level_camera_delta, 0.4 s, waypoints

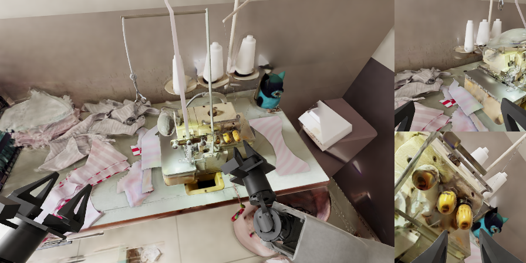R 123 450 326, -19 1 98, 69 -71 14, 33. L -275 390 188, 33 0 94, 94 0 -33, 89. Base. Head -10 50. Camera 622, 0 76 65, 100 0 0

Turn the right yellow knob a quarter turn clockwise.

R501499501501501500499 L500500500500500500499 B500500500
